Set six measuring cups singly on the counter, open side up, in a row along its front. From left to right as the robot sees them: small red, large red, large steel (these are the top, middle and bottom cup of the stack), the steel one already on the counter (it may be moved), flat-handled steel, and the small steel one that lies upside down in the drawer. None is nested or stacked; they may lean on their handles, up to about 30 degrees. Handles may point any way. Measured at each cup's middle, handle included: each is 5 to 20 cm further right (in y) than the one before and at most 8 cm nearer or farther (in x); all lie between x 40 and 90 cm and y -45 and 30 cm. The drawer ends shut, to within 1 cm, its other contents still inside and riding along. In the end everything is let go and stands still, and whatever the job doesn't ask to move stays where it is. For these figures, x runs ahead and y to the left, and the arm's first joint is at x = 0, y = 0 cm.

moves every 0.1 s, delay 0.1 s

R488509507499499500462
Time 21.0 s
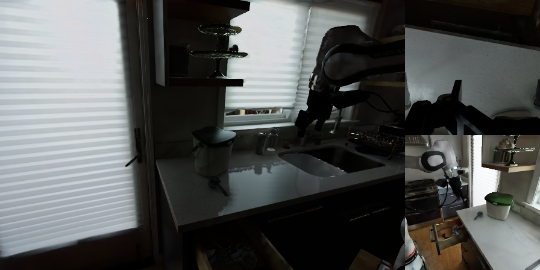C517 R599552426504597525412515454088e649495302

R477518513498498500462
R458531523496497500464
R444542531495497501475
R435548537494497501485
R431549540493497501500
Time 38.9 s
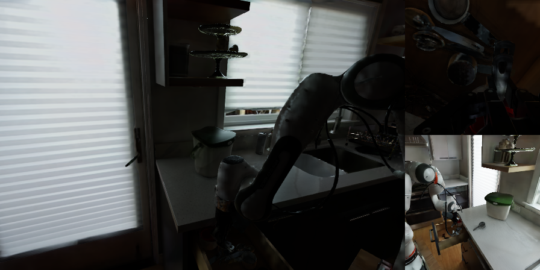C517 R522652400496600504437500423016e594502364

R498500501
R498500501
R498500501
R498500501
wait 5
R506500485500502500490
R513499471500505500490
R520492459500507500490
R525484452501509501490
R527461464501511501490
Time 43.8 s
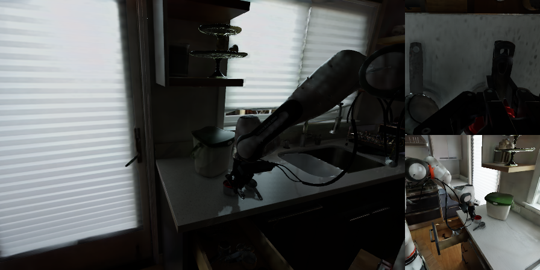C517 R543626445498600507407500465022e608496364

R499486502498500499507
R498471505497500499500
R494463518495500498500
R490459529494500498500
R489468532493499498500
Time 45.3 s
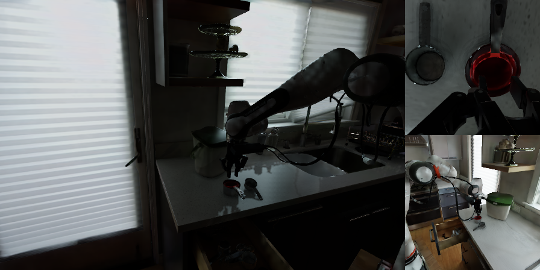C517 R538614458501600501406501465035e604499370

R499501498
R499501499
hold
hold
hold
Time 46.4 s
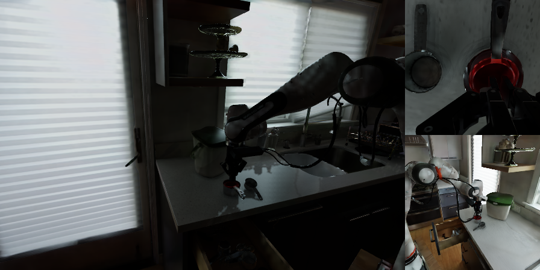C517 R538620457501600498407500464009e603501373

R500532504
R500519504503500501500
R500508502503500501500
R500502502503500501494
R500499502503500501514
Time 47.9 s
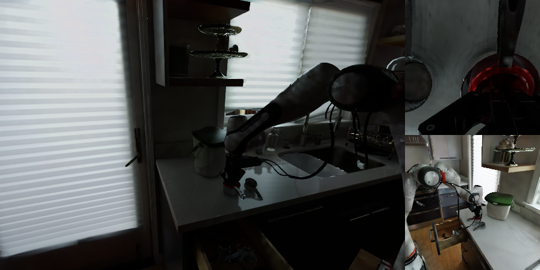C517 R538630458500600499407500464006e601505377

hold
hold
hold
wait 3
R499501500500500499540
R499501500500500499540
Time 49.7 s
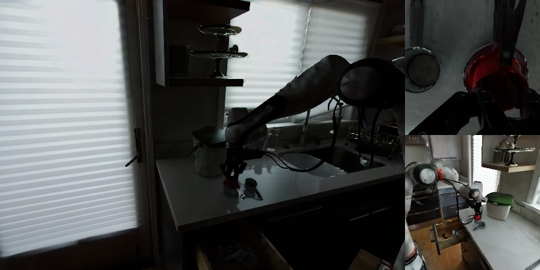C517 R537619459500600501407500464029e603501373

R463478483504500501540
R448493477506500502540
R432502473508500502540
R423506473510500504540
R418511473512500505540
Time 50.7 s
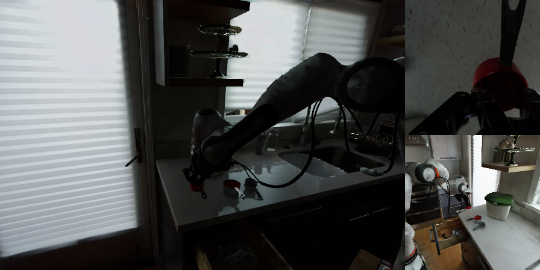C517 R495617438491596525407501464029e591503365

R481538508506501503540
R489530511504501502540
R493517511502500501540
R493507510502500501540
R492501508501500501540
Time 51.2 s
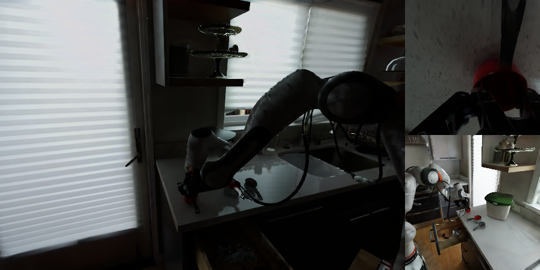C517 R490630438489595531407501464029e584509366

R492499507501500501540
R493500507501500501540
R494501506501500501540
R494502505501500500540
R496503504500500500540
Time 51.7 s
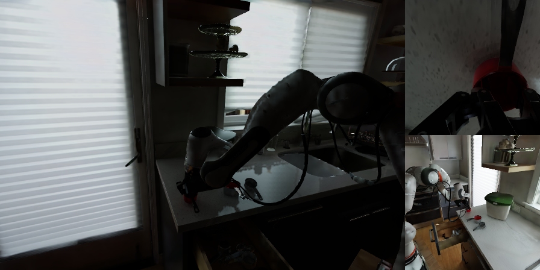C517 R489629439489594532406500465029e584509366

R497502503500500500540
R499501501500500500540
R500500500500500500540
R501499500500500500540
R501499499500500500540
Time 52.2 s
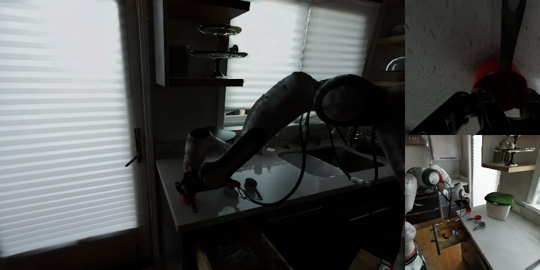C517 R488630440488594532407500465029e583511367

R501499499500500500486
R501499499500500500486
R501499499500500500486
hold
hold
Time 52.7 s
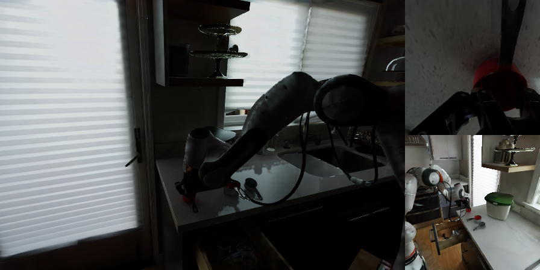C517 R488630440488594532406500465029e583511367

hold
R501499499500500500490
hold
hold
R500500500
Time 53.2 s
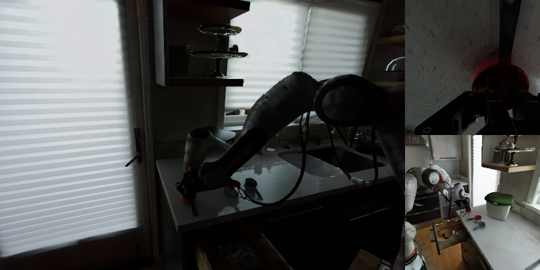C517 R488630440488594532407500464015e583510366

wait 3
R502485495
R504470490
R510456486
R518447483498500498500
R540459491493500496500
R557473501489500495500
R575488515485499494500
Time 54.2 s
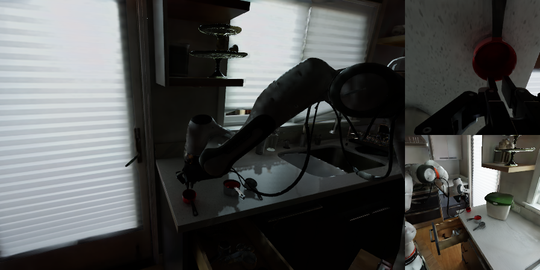C517 R490616439488594532406500465015e589504363

R585497525483498493500
R588501528481498493500
R586500527481497494500
R575499521482497495500
R564498517483497496500
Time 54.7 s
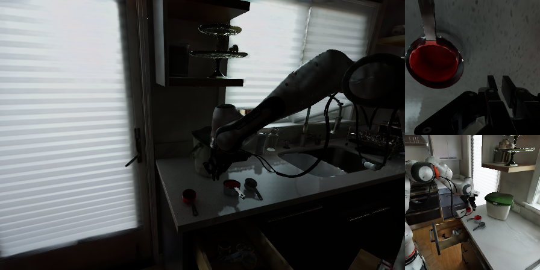C517 R521615454497599515406502467015e599500367

R546497510486497497500
R532496507488497499500
R516496501491497500500
R505497497493497501500
R499499495495497501500
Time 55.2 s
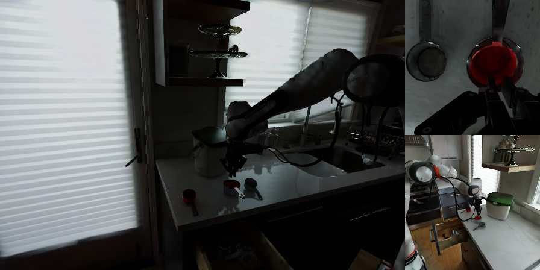C517 R538614460501600504406503467015e604500370

R497499494496497501500
R497500495496497501500
R497500495496497501500
R497499496496498501500
R498499499
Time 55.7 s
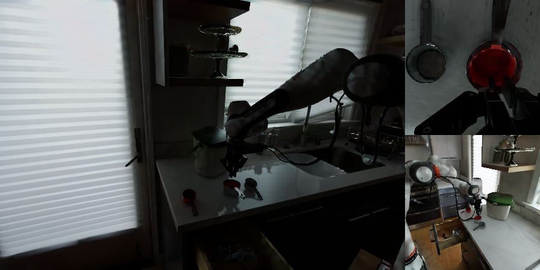C517 R538614459501600502406502465015e604500370

hold
R500502502
R500503502
R499503501
hold
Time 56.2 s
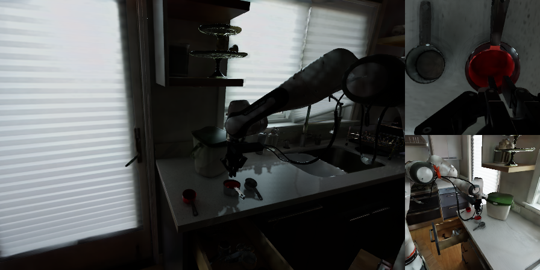C517 R538614459500600500407500464015e604500371

hold
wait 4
R501512499
R501526499
R502537498
R501543499
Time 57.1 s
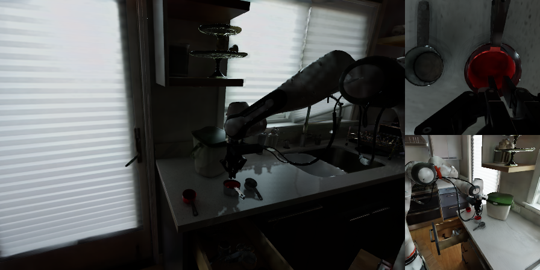C517 R538617459501600498407501464015e603501372

R501539499
R501532500
R501519500503501501500
R501510500503501501500
R501503500503501501500
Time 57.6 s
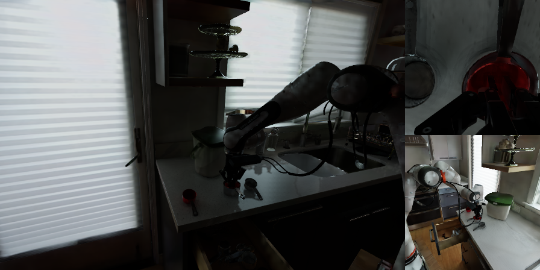C517 R538629458502600497407501464015e600505376

R501501499503501501500
R501501499503501501500
R501501499503501501500
R502501498
R503499497
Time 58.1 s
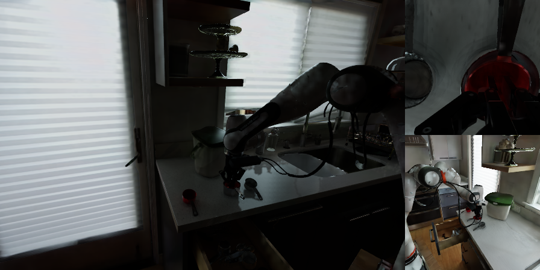C517 R537630459501600499407500464015e600505377

R503498497
R502496498
R502496499
R501497500
hold
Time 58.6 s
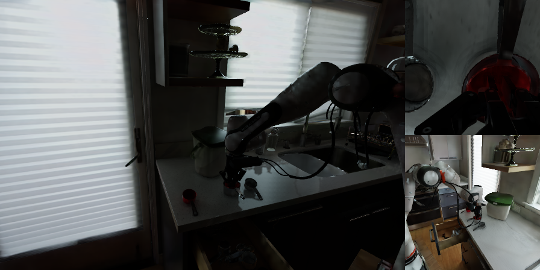C517 R538629458500600500406500465015e601504376

hold
hold
hold
hold
hold
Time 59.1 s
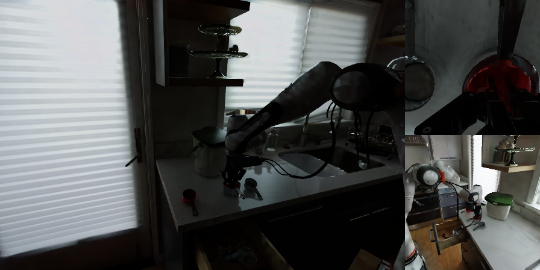C517 R538629458500600500406501465015e601504375

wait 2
R499501500500499500540
R500501500500499500540
R500501500500500500540
R500501500500500500540
R500501500500500500540
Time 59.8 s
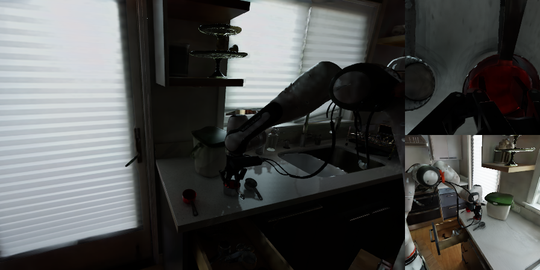C517 R538629458501600500406501465038e601504375

R500501500500500500540
R500485500500500500540
R500470500500500500540
R499452500500500500540
R499438499499500500540
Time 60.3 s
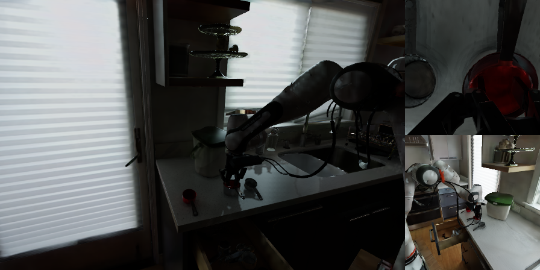C517 R538627459500600501406501465039e601503374

R491443495500500500540
R482455491501500501540
R462474484504500501540
R446488478506500502540
R438499477508500502540
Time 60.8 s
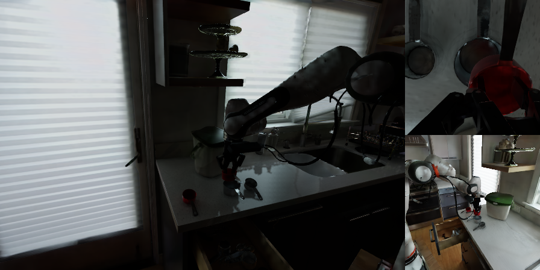C517 R532611457499600505406500465039e604499369

R435504480510500504540
R450521489515500506540
R466536497518500508540
R484546501517500507540
R496548502515501506540
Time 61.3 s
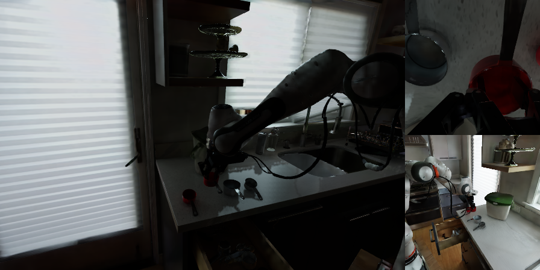C517 R512616449493597522407501464039e598500366

R500539502509501504540
R500529502505501503540
R499514503502501502540
R498505504501500502540
R497499504501500502540
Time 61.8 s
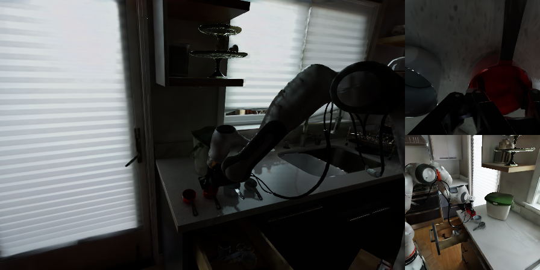C517 R512629449489594531407501464039e593503367

R498499503501500501540
R498499502501500501540
R499499502501500501540
R499500502500500501540
R499500501500500500540
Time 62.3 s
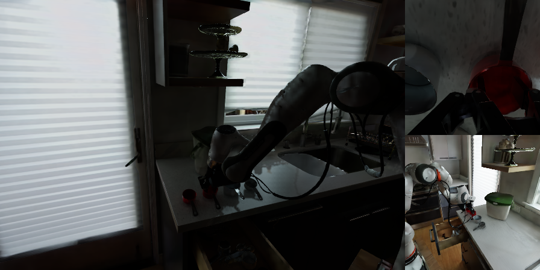C517 R512629450488594532407501464039e593504368

R500501500500500500540
R499501500500500500540
R500501500500500500486
R500501500500500500486
R500500500500500500486
R500500501
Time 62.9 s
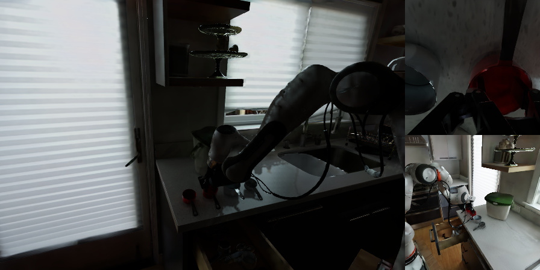C517 R512629450488594532407501464039e593504368

hold
hold
R499500501500500500490
R500500500
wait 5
R502486495
R504472490
R507459482
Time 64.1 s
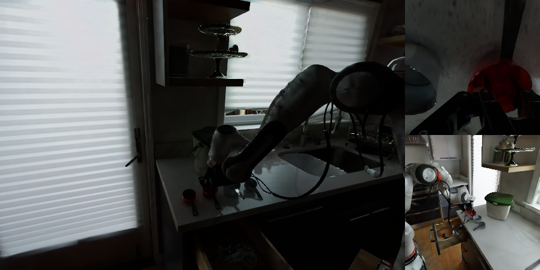C517 R511628450488594532407500464025e594503367

R511451473
R521462454500502499500
R528477439500503499500
R536493423501504499500
R541503415502504499500
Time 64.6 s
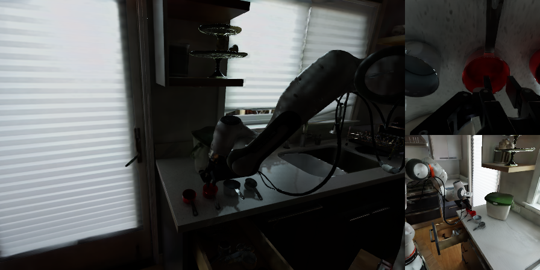C517 R513617441487593535406500465025e601496359

R542505411503504500500
R542505411504505502500
R541509416504505503500
R539514421504505503500
R529533445503504502500
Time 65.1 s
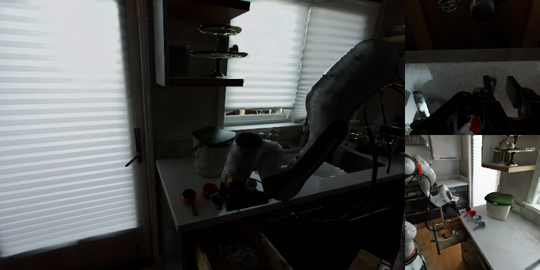C517 R524623411489591540405502470025e610490349

R519549468502503502500
R508561494
R499570510
R493565517
R488557520
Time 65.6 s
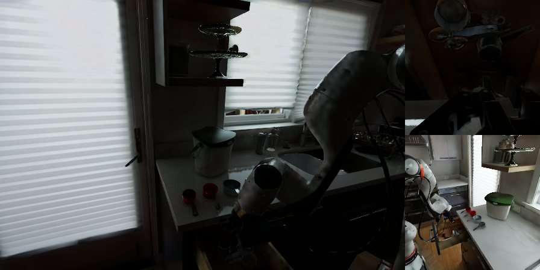C517 R532640400488589543404501472025e605493351

R486544517
R486533514
R488519511
R491509508
R493503506
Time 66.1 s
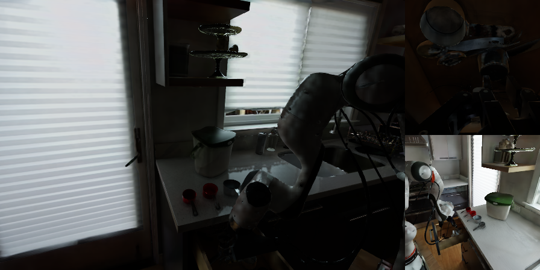C517 R530655404490590543404502473025e592501360

R495500505
R496499505
R496499504
R497499504
R498500502
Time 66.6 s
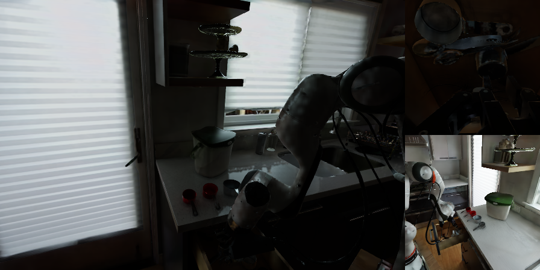C517 R529655405489590543404501473025e591502360

hold
hold
R499501499
hold
hold
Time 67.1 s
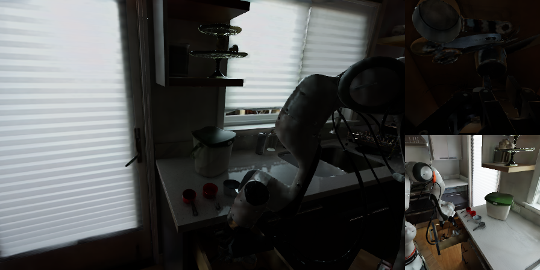C517 R529655405488590542404500473025e591502361

hold
hold
R500500500500500500537
R500500500500500500537
R499511505499499499535
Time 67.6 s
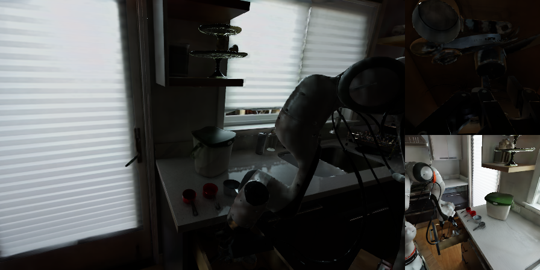C517 R529655405488590542404500473033e590502361

R498522511499498499525
R497532515498498499515
R496538516497498499505
R495535514497499500500
R494530511497499500500
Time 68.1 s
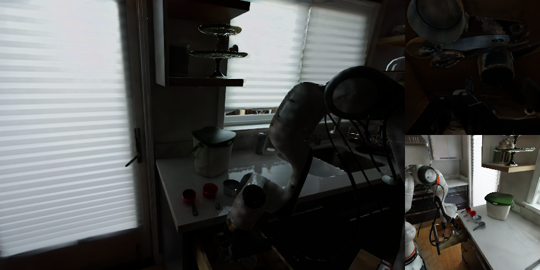C517 R529662409489591541405502470063e587507366

R493519507
R494510503
R495504501
R497500499
R498499499
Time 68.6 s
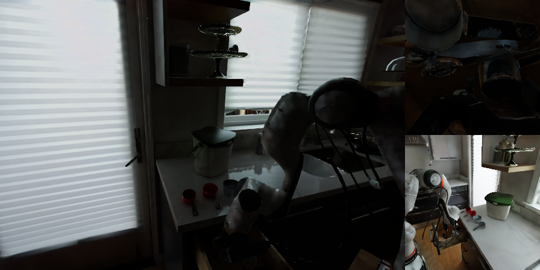C517 R528668412489591539405502469062e583512370

R498499499
hold
hold
hold
hold
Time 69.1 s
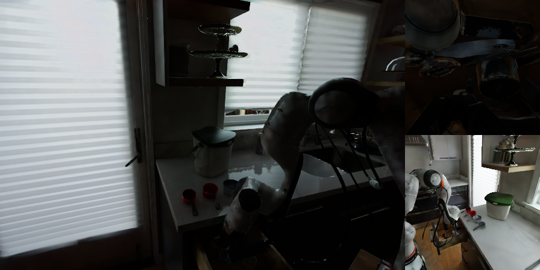C517 R527668412488591539405501470062e583512370

R500500499500500500460
R500500499500500500460
R500500500500500500460
R500500500500500500460
R500500500500500500460
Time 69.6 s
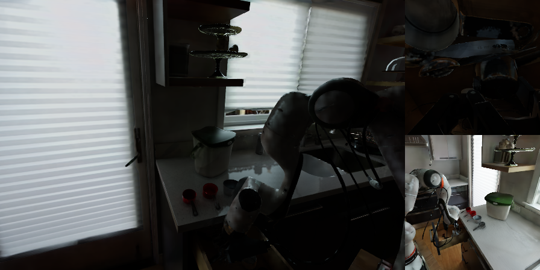C517 R527668411488591539405500470048e583512370

R500500500500500500460
R500499501500511500460
R499498502500523500490
R499493502501529499490
R501489501502530497490
